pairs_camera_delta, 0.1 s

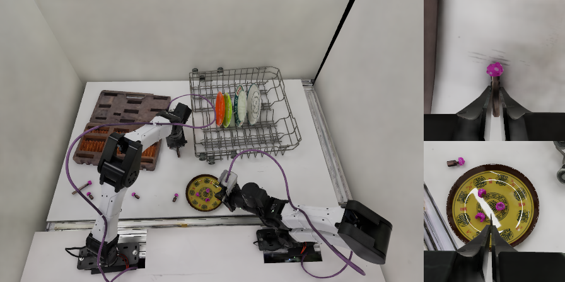R 21 199 959, -80 -19 57, 51 -73 46, 2. L -150 27 1119, -10 22 97, 97 -20 15, 11. Camera 984, 2 -53 -85

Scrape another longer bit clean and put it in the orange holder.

R: position x=+0 y=+0 z=+0 rotation rx=-0.1 ry=+0.1 rz=-0.1 grip=-2 | L: position x=-1 y=+0 z=-12 rotation rx=-1.9 ry=+0.2 rz=+1.0 grip=-11
